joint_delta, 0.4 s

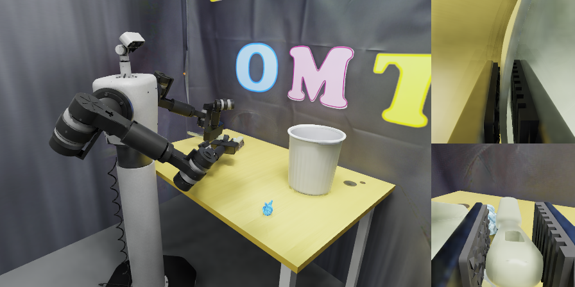R joints -39 107 2 -66 -68 9 119, 433 318 109, 26 97 2, 97 -26 0, 22. L joints 29 57 -25 -108 109 -123 -37, 319 398 45, -15 28 -95, 52 84 17, 6. Camera 504 -1153 627, -10 93 -34, 99 10 0

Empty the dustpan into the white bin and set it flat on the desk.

R506498479479511504495478 L500500500500500500500494
